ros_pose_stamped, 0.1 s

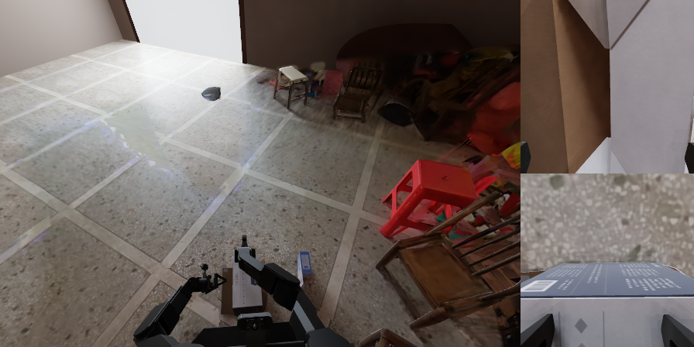R 543 56 172, 31 1 -95, 0 -100 -1, 70. L 418 201 127, 18 -81 -56, -1 -57 82, 98. Camera -48 -16 1464, 70 -3 -71, -5 -100 -1
right_pose: {position: {x: 0.5430, y: 0.0555, z: 0.1716}, orientation: {x: -0.988, y: -0.001, z: -0.155, w: 0.006}}
right_gripper: {position: 0.0695}
left_pose: {position: {x: 0.4184, y: 0.2008, z: 0.1268}, orientation: {x: 0.882, y: 0.038, z: 0.083, w: 0.462}}
left_gripper: {position: 0.0983}

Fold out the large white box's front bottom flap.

right_pose: {position: {x: 0.5383, y: 0.0535, z: 0.1647}, orientation: {x: -0.990, y: -0.002, z: -0.144, w: 0.004}}
right_gripper: {position: 0.0702}
left_pose: {position: {x: 0.4131, y: 0.1931, z: 0.1245}, orientation: {x: 0.846, y: 0.059, z: 0.088, w: 0.522}}
left_gripper: {position: 0.0992}
